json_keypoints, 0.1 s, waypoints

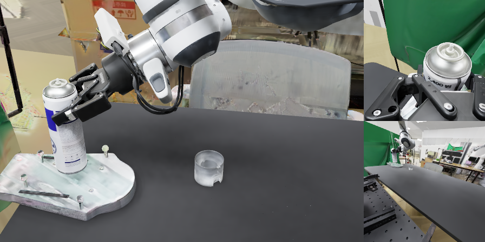R 498 593 186, -43 79 -44, 88 47 -1, 61. Camera -153 218 617, 82 18 -54, 22 -98 0
{"arm": {"points": [548.9, 497.6, 238.8, 461.9, 573.5, 186.7, 533.4, 611.7, 186.1]}}

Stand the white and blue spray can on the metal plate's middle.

{"arm": {"points": [553.6, 504.4, 224.7, 487.9, 593.0, 173.4, 524.4, 610.9, 173.5]}}
